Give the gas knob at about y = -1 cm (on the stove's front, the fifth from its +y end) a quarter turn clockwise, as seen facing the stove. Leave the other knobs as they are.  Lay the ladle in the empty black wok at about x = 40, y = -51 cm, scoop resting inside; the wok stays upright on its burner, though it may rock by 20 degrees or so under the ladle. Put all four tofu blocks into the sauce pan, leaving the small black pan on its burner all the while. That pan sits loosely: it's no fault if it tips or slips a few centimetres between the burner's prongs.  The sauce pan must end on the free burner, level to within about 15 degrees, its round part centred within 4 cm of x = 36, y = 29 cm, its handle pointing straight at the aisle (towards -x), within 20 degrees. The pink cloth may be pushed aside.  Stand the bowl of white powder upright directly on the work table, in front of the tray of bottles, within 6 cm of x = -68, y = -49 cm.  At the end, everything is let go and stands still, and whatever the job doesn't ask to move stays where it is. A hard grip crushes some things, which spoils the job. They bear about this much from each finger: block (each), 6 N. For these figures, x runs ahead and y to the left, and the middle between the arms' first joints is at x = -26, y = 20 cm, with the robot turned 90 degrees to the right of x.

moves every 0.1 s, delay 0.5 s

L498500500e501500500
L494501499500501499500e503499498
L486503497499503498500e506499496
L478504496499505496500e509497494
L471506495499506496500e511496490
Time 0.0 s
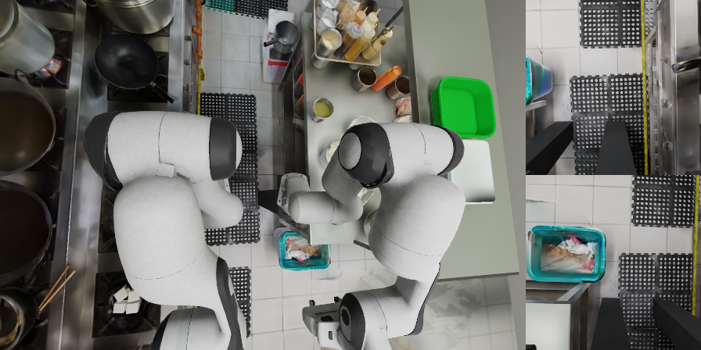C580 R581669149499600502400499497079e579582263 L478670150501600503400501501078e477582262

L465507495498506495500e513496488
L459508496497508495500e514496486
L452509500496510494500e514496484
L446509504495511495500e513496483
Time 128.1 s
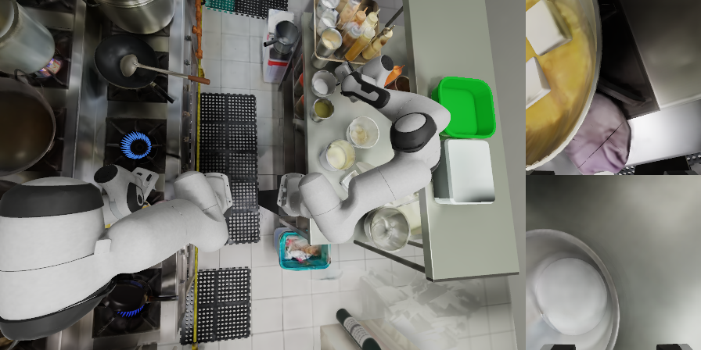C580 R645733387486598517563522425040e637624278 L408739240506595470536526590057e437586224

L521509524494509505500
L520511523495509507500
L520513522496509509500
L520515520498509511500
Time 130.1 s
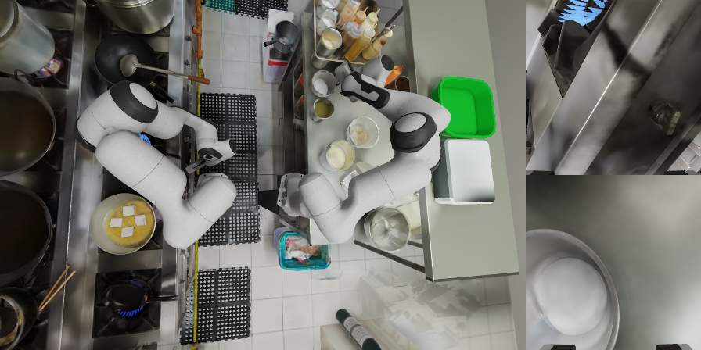C580 R645733387486598517563522425040e637624278 L446771280423560476542575552057e430634292

L499517501501503508500e502533499
L497513503501503508500e498529495
L498518501500504509500
L500516500500503506500
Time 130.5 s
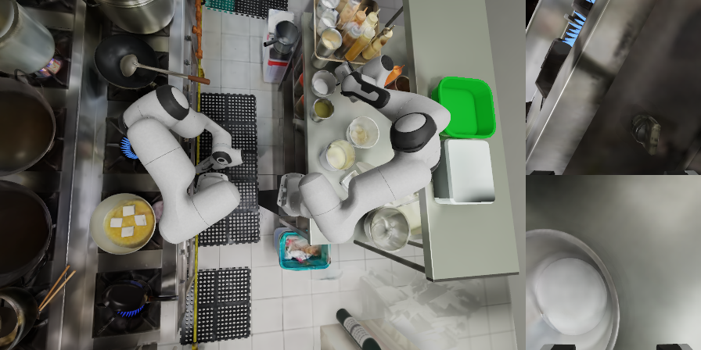C580 R645733387486598517563522425040e637624278 L447784282410541487530582548057e442655304

L501508504501503505500e504517498
L500505504501502504500e498515495
L499507499500501504500
L499508499500501503500
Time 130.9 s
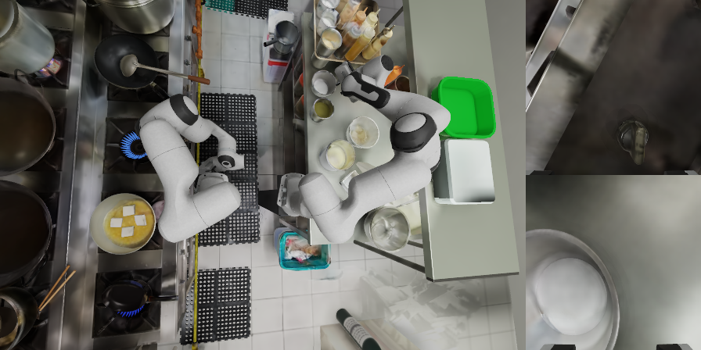C580 R645733387486598517563522425040e637624278 L446792282405529493522585548057e446669305

L500506503500502503500
L501506503500502503500
L500506501500502504500e499515494
L500503501e495511494
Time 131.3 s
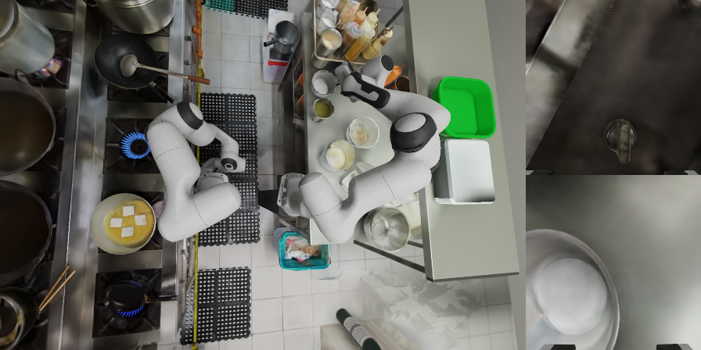C580 R645733387486598517563522425040e637624278 L446796282403523497518586547057e448678304

hold
L499498502
L500498503
hold
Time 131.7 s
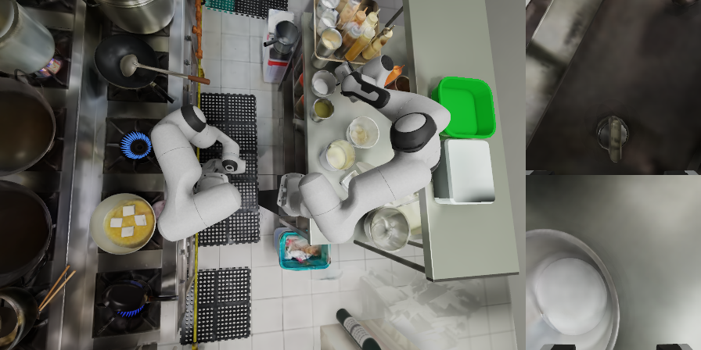C580 R645733387486598517563522425040e637624278 L446799282402519499516587547057e450683303

hold
hold
hold
L488504500499500502466
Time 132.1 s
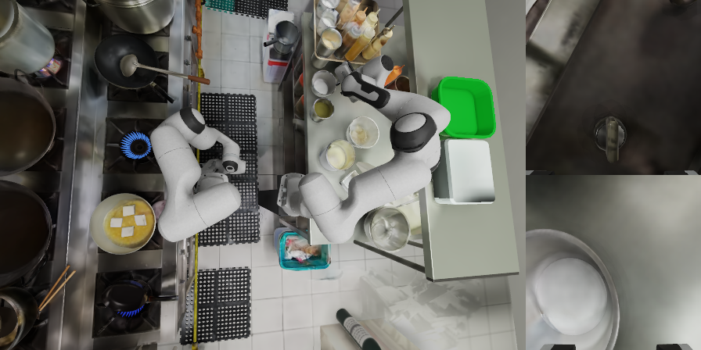C580 R645733387486598517563522425040e637624278 L446800283401517500515587547057e449685302

L476508499497500504466
L471510499497500504480
L478509500498500502500
L485505501498500501506
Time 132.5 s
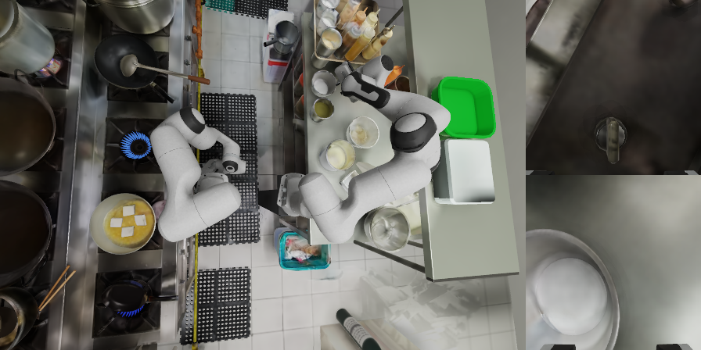C580 R645733387486598517563522425040e637624278 L446800283401517500515587547057e449685302

L489504501
L490503500499500501500
L491501501e491502495
L492501501e490501495
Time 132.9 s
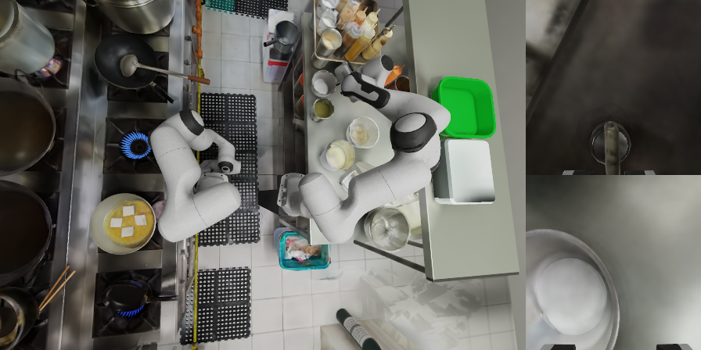C580 R645733387486598517563522425040e637624278 L437802282401512499510589544020e447687300

L492501500
L493501500
L494500501
L494500501
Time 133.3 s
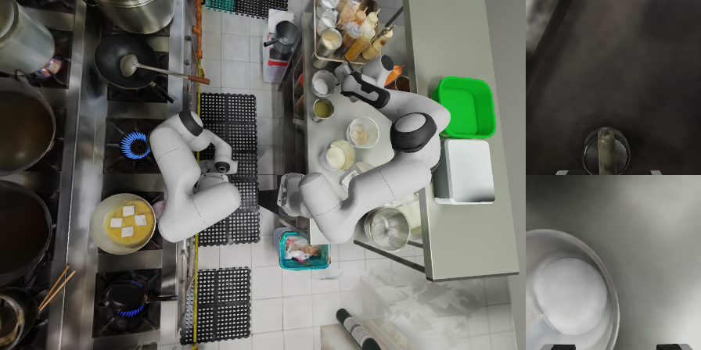C580 R645733387486598517563522425040e637624278 L433803282401510499509590543022e446687300

L495500501
hold
hold
hold
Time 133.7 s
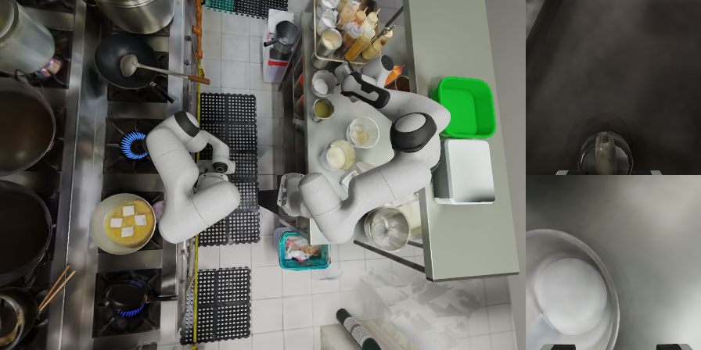C580 R645733387486598517563522425040e637624278 L430804282401510499509590543022e443688298

L500500501499500500490
L500500501500500500490
hold
L500500500500500500500
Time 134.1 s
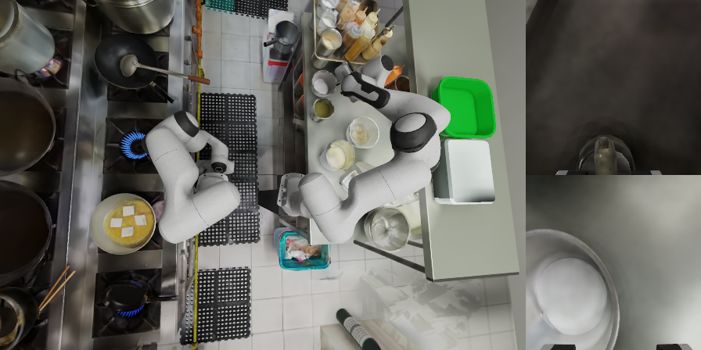C580 R645733387486598517563522425040e637624278 L428804282401510499509590543022e443687298

L500500500
hold
hold
hold
L500500500489501500500
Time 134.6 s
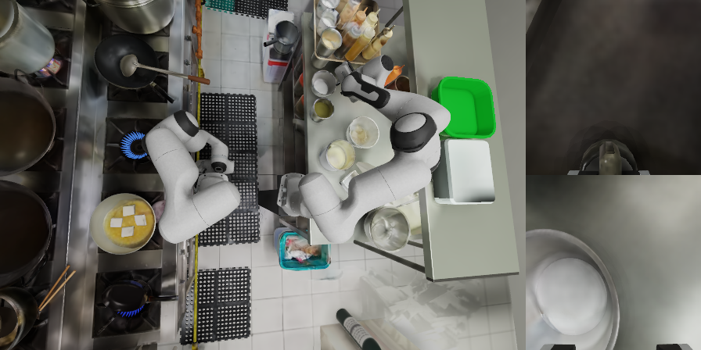C580 R645733387486598517563522425040e637624278 L428803283400509499508590542011e443687298

L500500500478503499500
L500500500465504499500
L500500500456505499500
L500501500451505499500
L500501501450505499500
L500501501450505499500e502500501
L500501501450505499500e499501499
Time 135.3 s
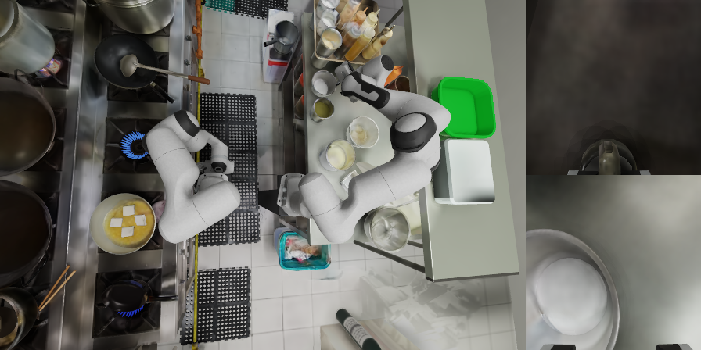C580 R645733387486598517563522425040e637624278 L428803282401510499510598519012e444686299

L500501500453505499500
L500501500456505499500
L500501500475503500500
L501502500494500500500e497502498
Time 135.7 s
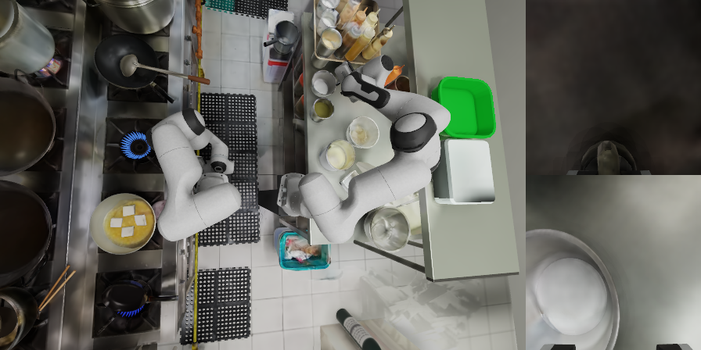C580 R645733387486598517563522425040e637624278 L428803282401510500509585448012e448685302

Le493503496
hold
hold
hold
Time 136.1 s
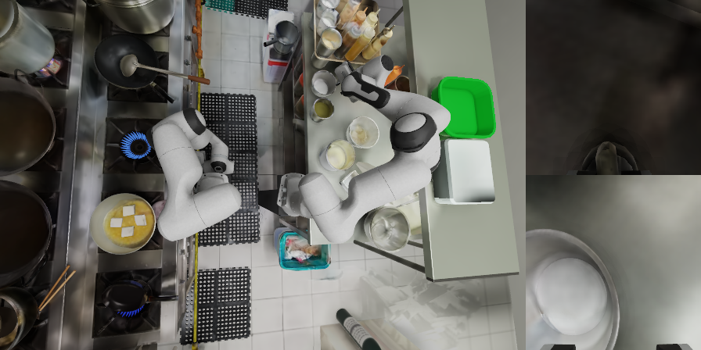C580 R645733387486598517563522425040e637624278 L428803283401511500504535407013e449684302

hold
hold
hold
L500501500500500500512
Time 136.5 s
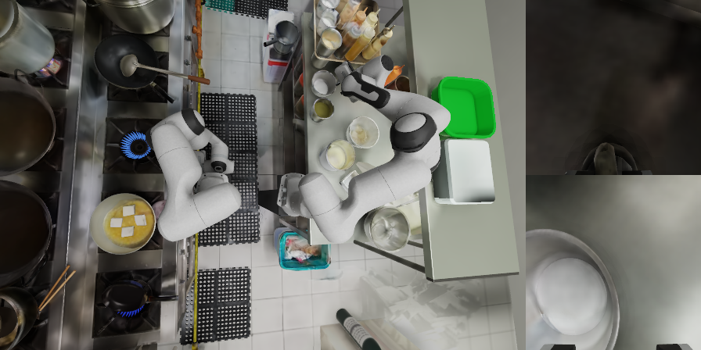C580 R645733387486598517563522425040e637624278 L428803283401510499504533406013e448685301

L500501500500500499512
L500500500500500500508
hold
L499498500
hold
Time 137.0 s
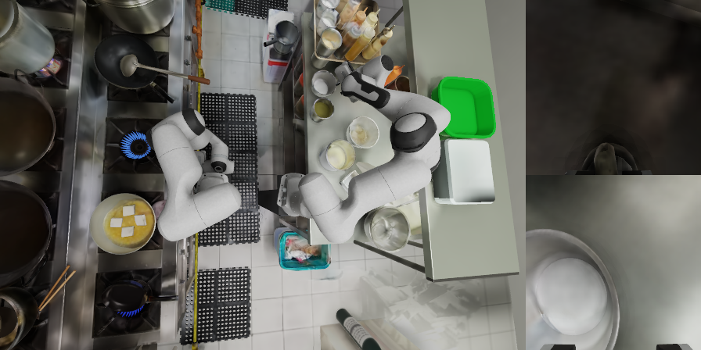C580 R645733387486598517563522425040e637624278 L428803283401510499504533406015e448685301

L511496500
L522494500
L529493501
L524495500e499506497
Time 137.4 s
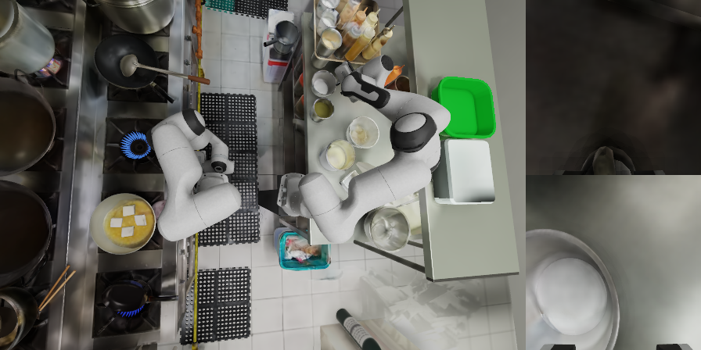C580 R645733387486598517563522425040e637624278 L428804283401511500504533406025e448685301

L517497499e494508494
L509498498
L507498500
L509498502
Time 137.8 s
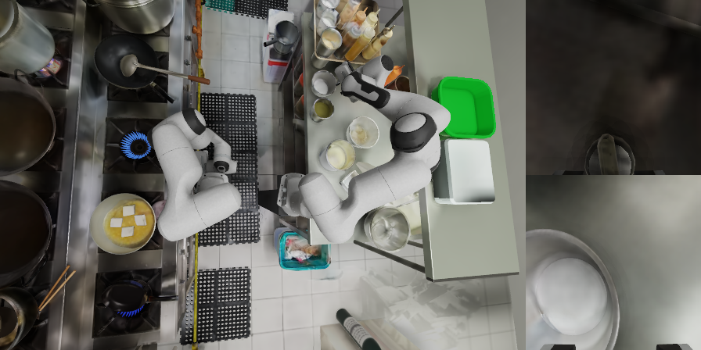C580 R645733387486598517563522425040e637624278 L434802283401511499504533406025e449685302

L511498501
L508498499
L507499499e497504497
L507498500e496504497
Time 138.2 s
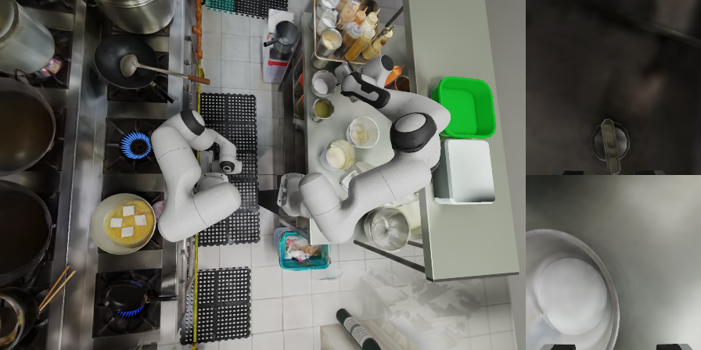C580 R645733387486598517563522425040e637624278 L440801282401511499505533406025e449687301

L507499500
L503500499
hold
hold
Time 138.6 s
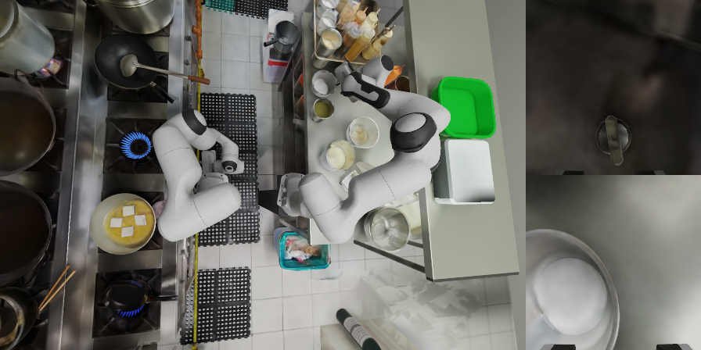C580 R645733387486598517563522425040e637624278 L443800283401511499504533406025e450687301

hold
hold
hold
hold
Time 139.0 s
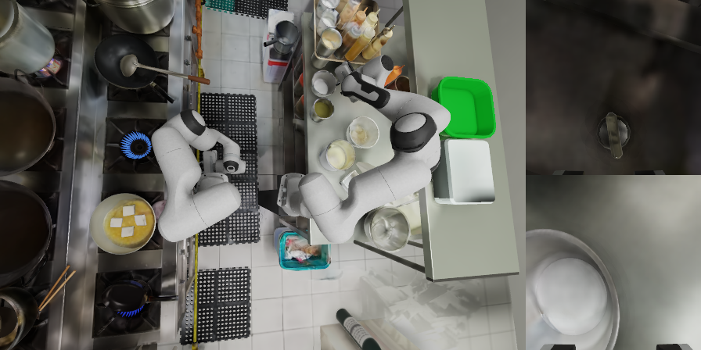C580 R645733387486598517563522425040e637624278 L445799283401511499504533406025e449688301

hold
hold
hold
hold
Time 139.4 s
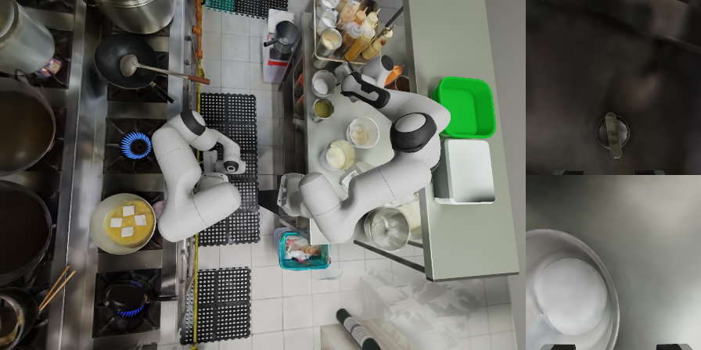C580 R645733387486598517563522425040e637624278 L445799283401511499504533406025e449688300

hold
hold
hold
hold
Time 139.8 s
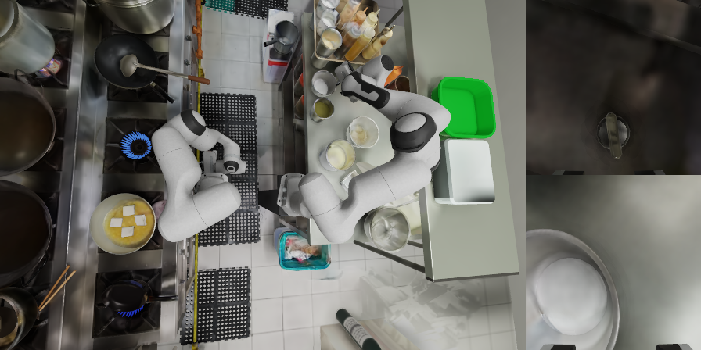C580 R645733387486598517563522425040e637624278 L445800283401511499504533406025e449688300

done
